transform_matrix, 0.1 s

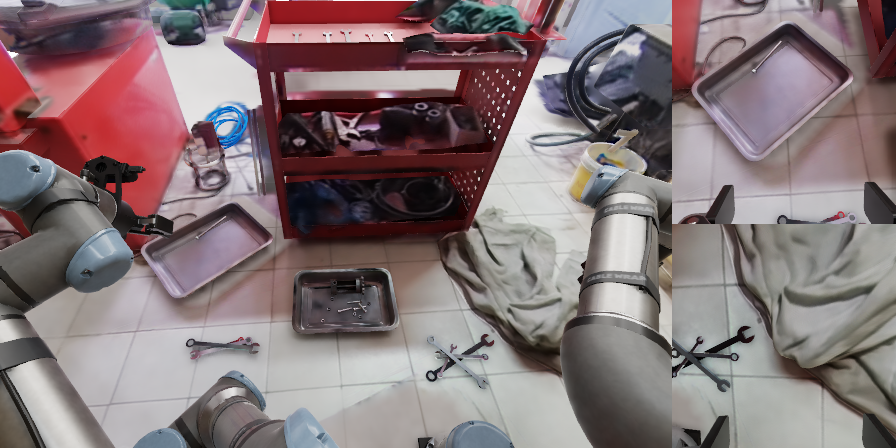R 301 -636 311, -3 18 -98, 2 -98 -18, 88. L 378 363 425, 48 0 -88, 0 -100 0, 88. Camera -106 -15 959, 69 -3 -73, -3 -100 1
right matrix: 1.000 0.018 -0.026 0.301 0.023 -0.984 0.178 -0.636 -0.022 -0.179 -0.984 0.311; gripper: 0.088
left matrix: 0.875 0.002 0.484 0.378 0.004 -1.000 -0.002 0.363 0.484 0.003 -0.875 0.425; gripper: 0.088

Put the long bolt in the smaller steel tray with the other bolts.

right matrix: 1.000 -0.003 -0.014 0.235 0.002 -0.936 0.353 -0.708 -0.015 -0.353 -0.936 0.277
